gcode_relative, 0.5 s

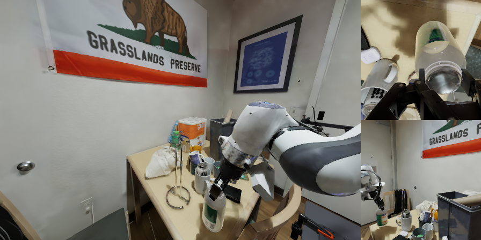R 428 266 190, 27 6 -96, -16 99 1, 53. Camera 259 574 533, 77 -60 -21, -62 -79 1

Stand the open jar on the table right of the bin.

G91 G1 X0.0 Y-0.3 Z-0.3 A-0.2 B0.3 C0.4 S40.0
